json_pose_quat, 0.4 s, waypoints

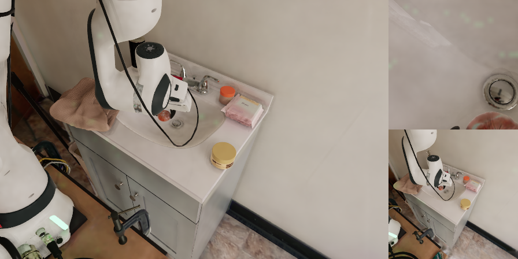R 478 1 -38, 34 18 -92, 39 -92 -3, 51. Camera -34 -413 540, 62 34 -70, 54 -84 7
{"arm": {"position": [0.478, 0.001, -0.038], "rotation": [0.054, -0.961, -0.194, -0.190], "gripper": 0.051}}

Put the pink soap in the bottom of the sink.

{"arm": {"position": [0.498, 0.004, -0.092], "rotation": [0.087, -0.956, -0.193, -0.203], "gripper": 0.046}}
